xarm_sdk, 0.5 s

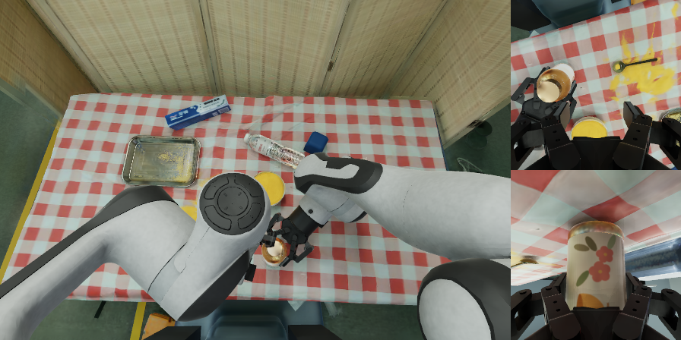R 317 -103 66, -61 62 -50, -73 -68 5, 61. L 340 -21 258, 4 2 -100, 28 96 3, 61. Camera 252 -52 865, 37 0 -93, -1 -100 0
right.set_servo_cartesian([317.4, -103.1, 65.7, 174.0, 59.7, -52.6])
right.set_gripper_position(614)
left.set_servo_cartesian([339.9, -21.1, 258.1, 178.1, 1.9, 163.6])
left.set_gripper_position(614)

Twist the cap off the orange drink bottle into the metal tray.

right.set_servo_cartesian([332.4, -91.7, 60.8, 179.8, 62.2, -45.6])
right.set_gripper_position(214)
left.set_servo_cartesian([333.3, -91.9, 208.4, 180.0, -0.2, 159.9])
left.set_gripper_position(616)
